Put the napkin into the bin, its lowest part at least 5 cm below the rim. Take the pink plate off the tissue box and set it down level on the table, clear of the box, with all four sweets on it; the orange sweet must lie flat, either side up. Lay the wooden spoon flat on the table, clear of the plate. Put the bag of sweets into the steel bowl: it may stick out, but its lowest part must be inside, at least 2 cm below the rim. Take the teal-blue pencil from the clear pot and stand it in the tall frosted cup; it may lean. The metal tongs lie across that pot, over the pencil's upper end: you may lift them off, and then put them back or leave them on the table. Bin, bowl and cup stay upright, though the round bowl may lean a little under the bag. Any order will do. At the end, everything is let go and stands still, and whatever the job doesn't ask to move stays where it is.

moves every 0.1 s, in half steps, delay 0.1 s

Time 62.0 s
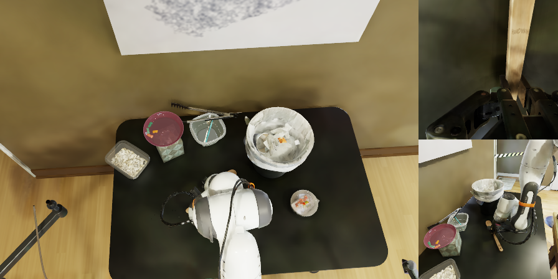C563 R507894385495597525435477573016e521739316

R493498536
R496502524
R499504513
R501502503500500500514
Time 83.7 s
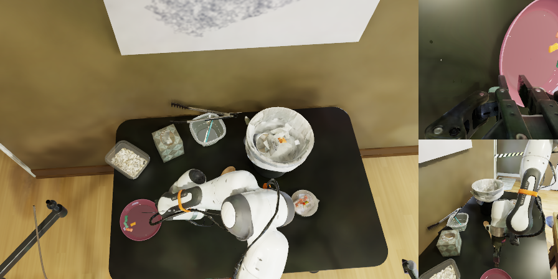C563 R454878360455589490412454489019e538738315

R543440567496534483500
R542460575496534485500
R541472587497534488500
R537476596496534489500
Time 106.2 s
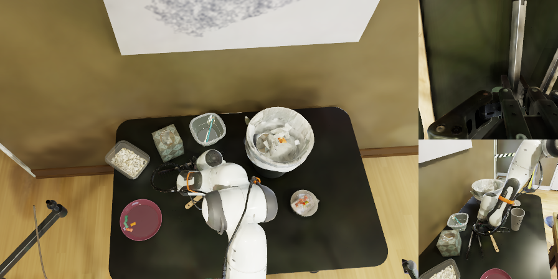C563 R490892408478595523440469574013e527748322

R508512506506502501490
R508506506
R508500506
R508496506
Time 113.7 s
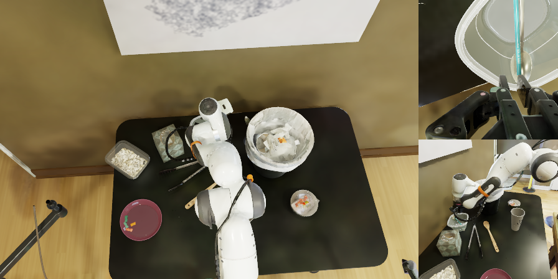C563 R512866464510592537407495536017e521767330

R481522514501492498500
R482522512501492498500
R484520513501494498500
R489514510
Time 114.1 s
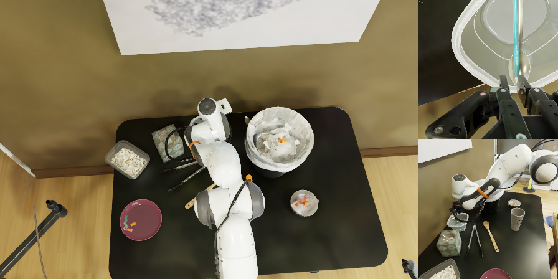C563 R511868465510592537406496534017e521769330

R494506508
R498498506
R502494501
R501494498
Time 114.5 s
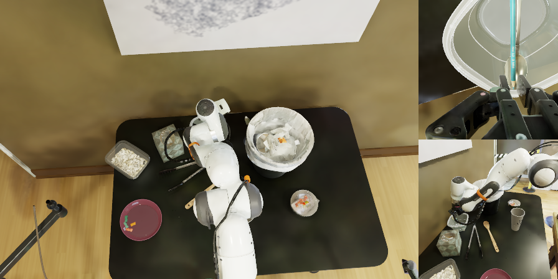C563 R510869466510592538406497533017e520772331

R500496496
R501498494
R501500494
R501500494
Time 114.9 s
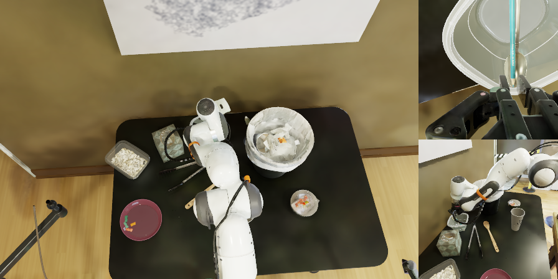C563 R510869466510592538406496533017e520772331

R501500494
R501498494
R501498494
R501498494
R501498494
R501500494
R500498496
R500498496
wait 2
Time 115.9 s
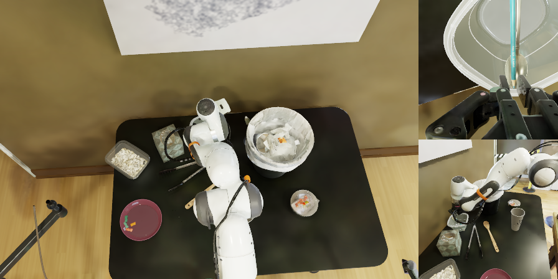C563 R510869466510592537406497533017e520771331

hold
hold
hold
hold
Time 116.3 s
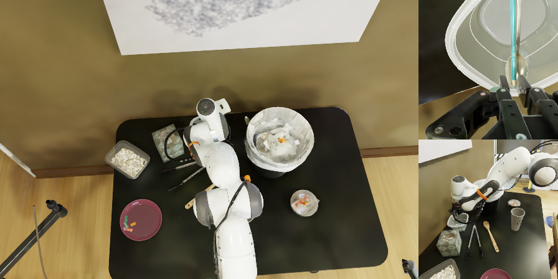C563 R510869465510592537406497533017e520771331

R494516515502492501500
R490528524504488502500
R490534528506486502500
R491540535506490502500
R495540541507494503500
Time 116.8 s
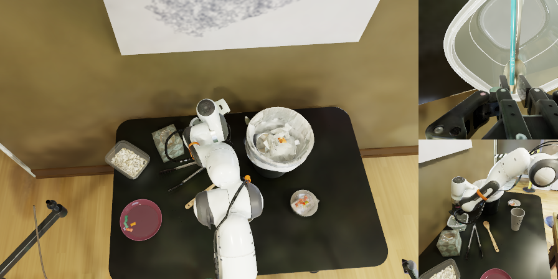C563 R509871465509593537404498529017e520772331

R497536542507496503500
R498528540507496503500
R499526537507498503500
R500524535507498503500
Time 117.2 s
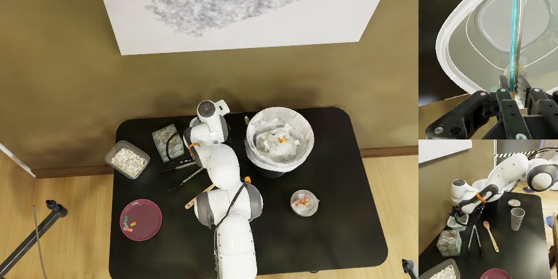C563 R509875467508592537404497526017e520777332

R501522533506500502500
R500520530
R501520529
R500516524
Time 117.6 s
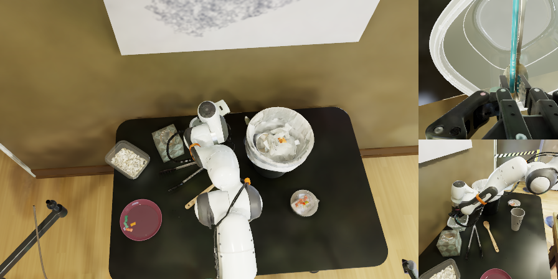C563 R509877469507592538404497526017e521781333

R501514522
R500512520
R501510518
R502510516
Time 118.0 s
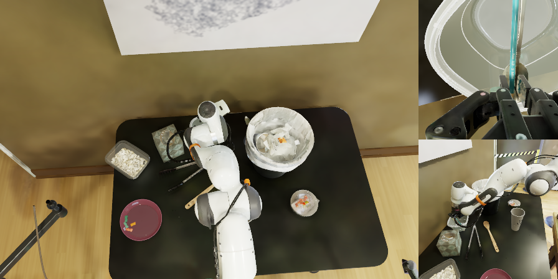C563 R508878470507592539404496526017e521783333

R502510516
R501506518
R501494522
R499482523506500501500
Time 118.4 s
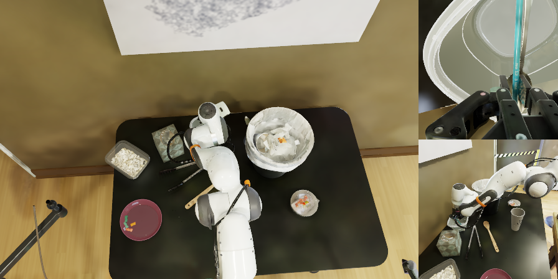C563 R509881469507592537404497526017e521786333

R498478519
R497480512504500500495
R498486506502500501495
R499494502500500500492
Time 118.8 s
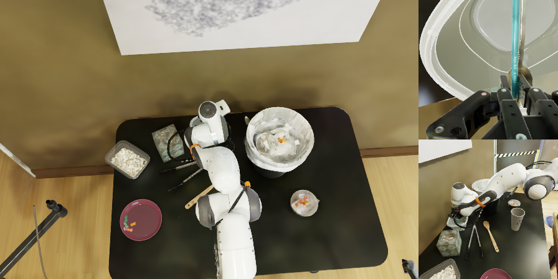C563 R509880472506592540404495526014e521788333

R499498497500500500495
R499502497500500500490
R500502496500500500493
R502502496500500500494
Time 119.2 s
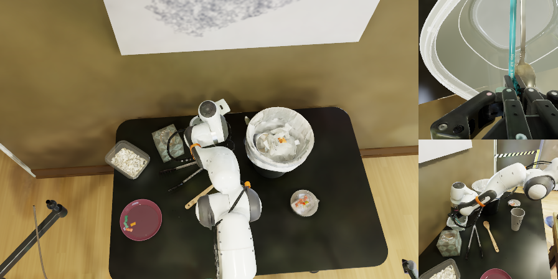C563 R509879472506591540404495526007e521788333

R500502496500500500494
R500502496500500500494
R500502496
R502502496
R502502496
R500502496
R500502496
R502502496
R502502496
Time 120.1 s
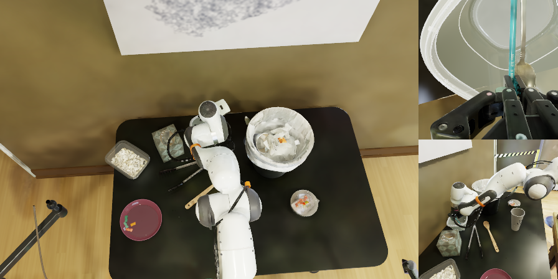C563 R509879472506591540404495526007e521788333

R502502496
hold
hold
hold
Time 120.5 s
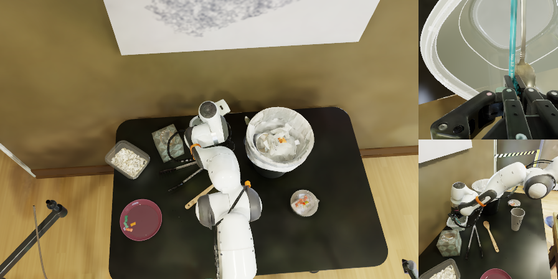C563 R509879472506591540404495526007e521787333

hold
hold
R501476498
R501450498
R502408496
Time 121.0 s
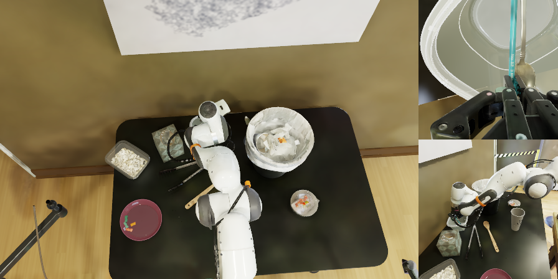C563 R509879471506591540404495526007e521786333

R502368494
R504340485500498500494
R506328470498496499494
R512346431497484503494
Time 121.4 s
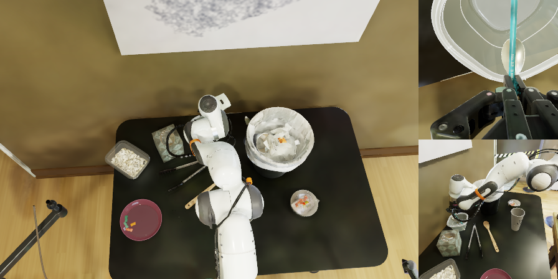C563 R509864472506591542404494526007e522774332

R514370397495470507494
R515406378498464510494
R517436370500462511494
R514468360498462510494
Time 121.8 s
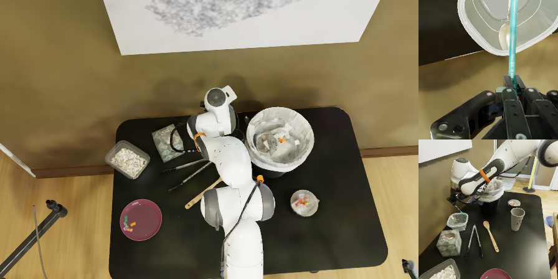C563 R511843464498590543401491514007e527753325

R505490391499472506494
R505476408506472507494
R506456420510470507494
R511442420511468509494
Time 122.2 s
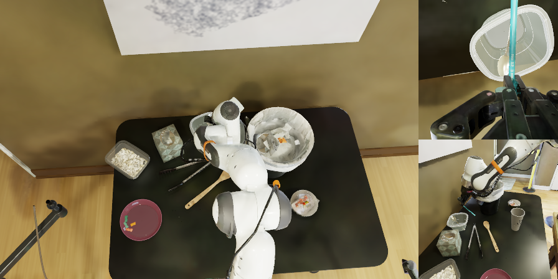C563 R513844447488591539401487499007e535739316

R515442445511476505494
R519438445513476506494
R516438444517474507494
R515436435518472508494
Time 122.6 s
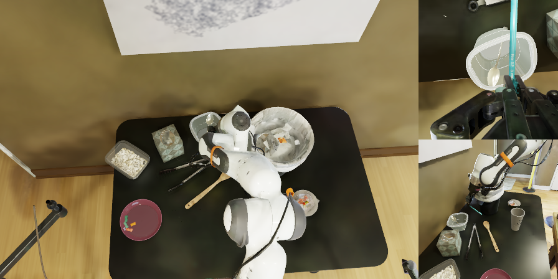C563 R514841434479590539402483486007e542731307

R518442458517480505494
R523440456518480503494
R522436455520476504494
R523430447523474508494
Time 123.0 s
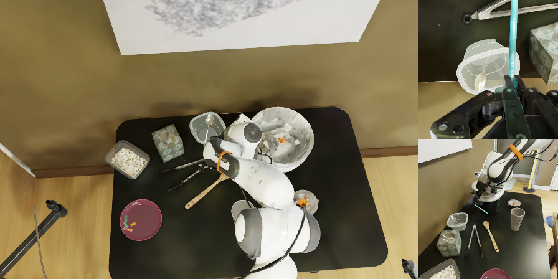C563 R515838422470587539406480472007e549725299

R526436470520482504494
R531434468523482503494
R528430466524480504494
R527424457525476507494
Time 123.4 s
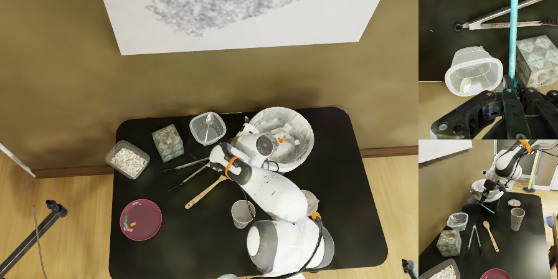C563 R516835411461584538411477460007e556721289

R530430480523484503494
R533428479524484504494
R528424475525480507494
R526416465528476510494
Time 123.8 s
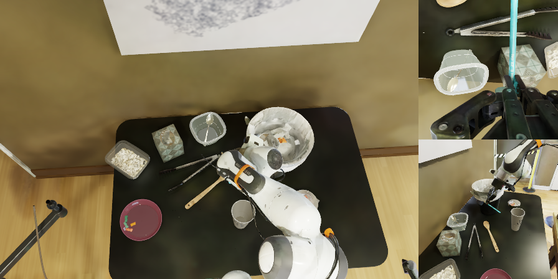C563 R519833399455580539417478449007e562719279

R525418491527482509494
R529414493529482513494
R528408490533480514494
R529402478535478515494
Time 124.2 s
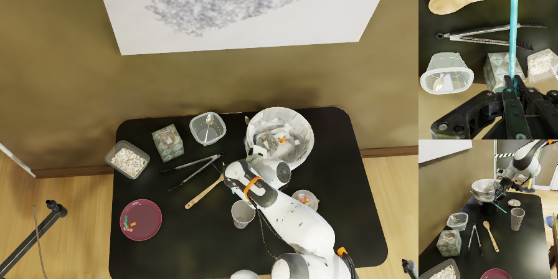C563 R520831386448577537425480438007e569719266

R531404498531484513494
R535402495535484515494
R537400490538482514494
R541400476541480516494
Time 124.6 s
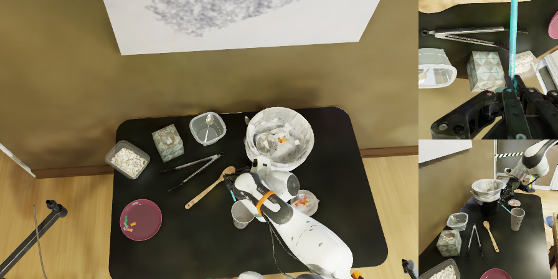C563 R520829376441572537432480430007e576722255

R545398467543480516494
R548400469546482515494
R550402476544484515494
R551406487541488511494
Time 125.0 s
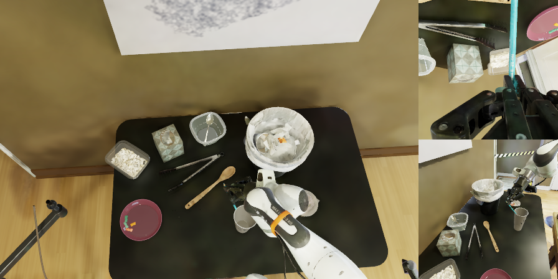C563 R520826363432564536442484420007e584729240

R552412501537492510494
R556418511534496506494
R557424520531498505494
R561428526528500501494
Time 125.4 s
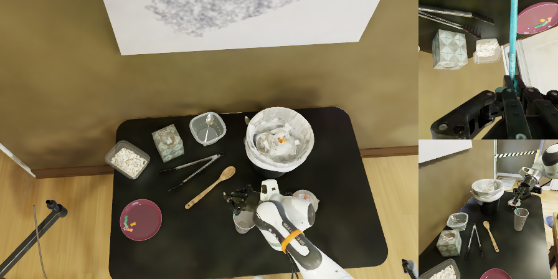C563 R519823354426556536450489414007e587737227

R563432530526502500494
R565434532524502500494
R567436531524502500494
R569438532524504500494
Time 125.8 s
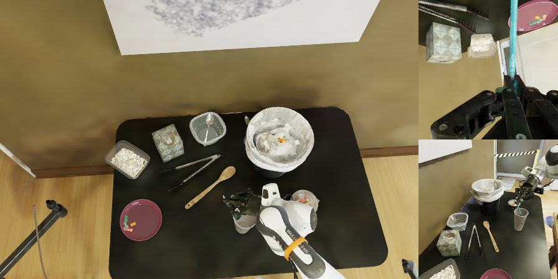C563 R519822352424554536452491413007e587739222

R570438535524504500494
R570440541522506499494
R570442545520506498494
R569444547519508497494
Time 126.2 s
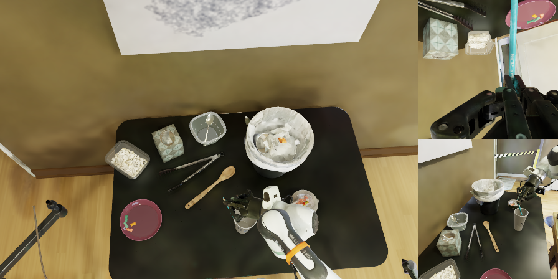C563 R519821350423552536453492412007e587741219

R569446547519508497494
R571448548517508496494
R567450546516508498494
R553458538512506498494
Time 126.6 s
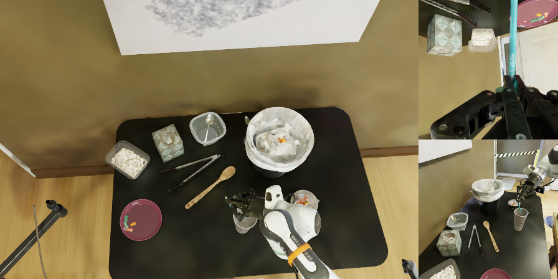C563 R522819352423551539452496412007e587742218

R535472526507504499494
R518486514
R504498506
R497504501
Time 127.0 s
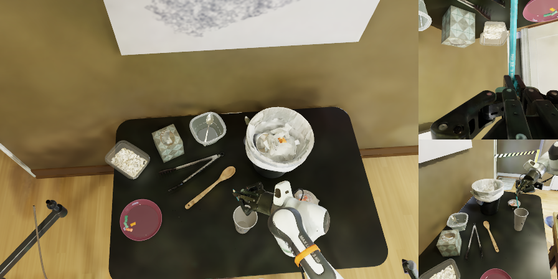C563 R528814356424549544450500413007e588744216

R496508500
R496508498
R496508498
R498508499
R498508499
R498506499
R498506499
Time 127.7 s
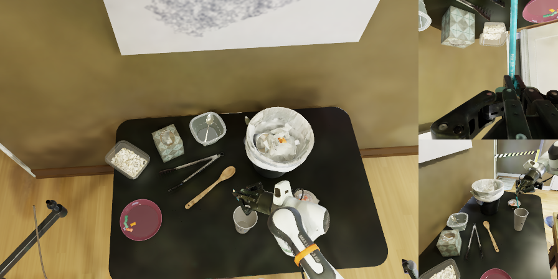C563 R528814356424549543451500413007e588744216

R499502502
hold
hold
hold
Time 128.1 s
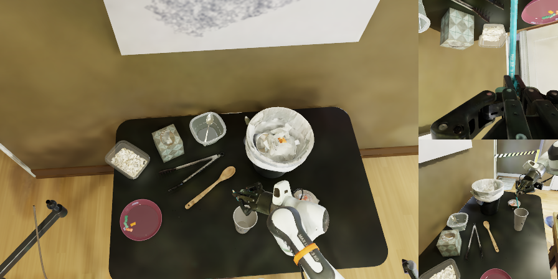C563 R528814356425550543451500413007e587743217

R509512484
R517528466
R523556462
R524576458
R521590466
R517594475
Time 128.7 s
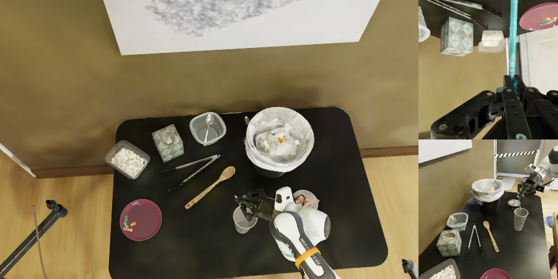C563 R530822351425550543450499413007e587744215

R515596485
R512598492
R509598495
R508590497
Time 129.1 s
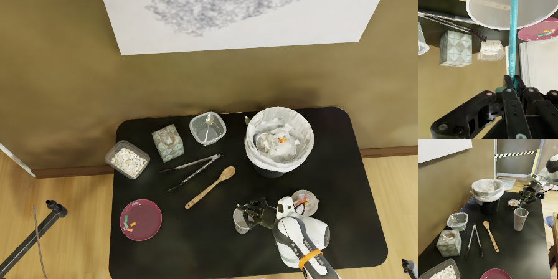C563 R533836348424549543450498414007e591747217

R509572499
R508558501
R506550501
R504536502
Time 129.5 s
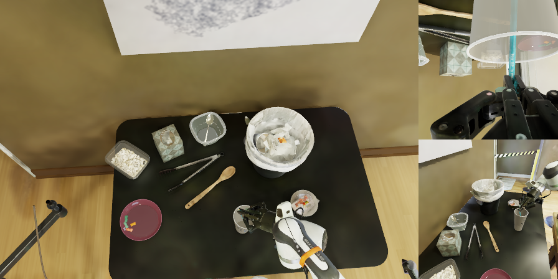C563 R534846348425550543450498414007e595750222

R500532500
R497528501
R497528501
R495526502
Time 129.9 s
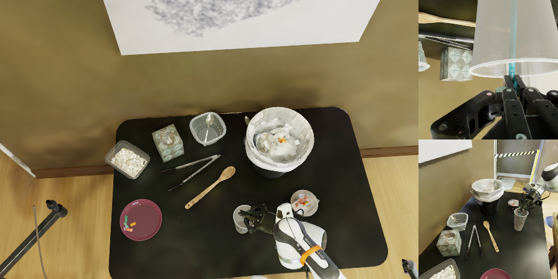C563 R535851347425550543450499414007e597751225

R495524502
R492524503
R492522503
R491514505
